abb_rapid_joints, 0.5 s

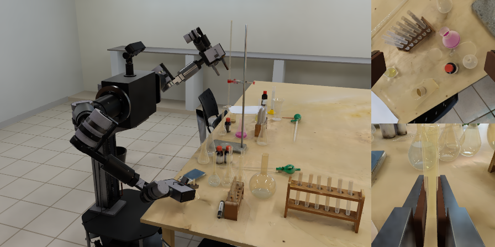R joints 3 40 -45 -85 40 -40 41, 520 -376 70, 39 88 -26, 91 -41 0, 6. L joints -41 42 -18 -115 -106 109 -31, 418 462 435, 54 0 -84, -53 -77 -35, 74. Camera 951 -1674 874, -32 88 -34, 94 35 0
T_ROB_R: MoveAbsJ [3.5,40.1,-45.3,-84.9,39.6,-40.4,40.7], vmax, fine, tool0;
T_ROB_R: g_MoveTo 5.7;
T_ROB_L: MoveAbsJ [-41.1,42.5,-18.3,-114.9,-105.9,109.4,-31.5], vmax, fine, tool0;
T_ROB_L: g_MoveTo 74.0;

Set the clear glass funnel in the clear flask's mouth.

T_ROB_R: MoveAbsJ [5.3,39.9,-46.0,-85.7,39.5,-40.1,41.7], vmax, fine, tool0;
T_ROB_R: g_MoveTo 0.0;
